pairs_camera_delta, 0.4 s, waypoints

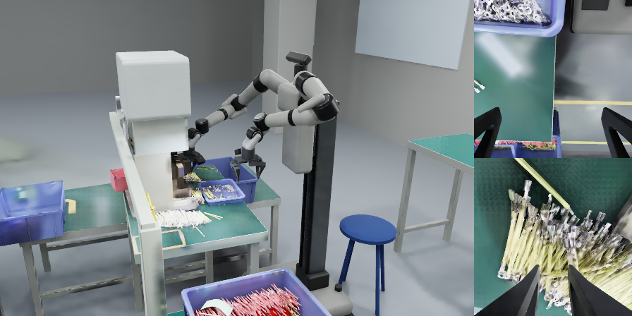R -243 63 2093, -6 92 40, -73 23 -64, 25. L 46 84 1766, 0 94 33, 94 -11 33, 89. Camera 824, 0 -94 -34

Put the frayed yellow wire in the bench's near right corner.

R: position x=+33 y=+3 z=-24 rotation rx=-0.8 ry=-24.8 rz=-12.3 grip=+1 | L: position x=+0 y=+0 z=+0 grip=-1
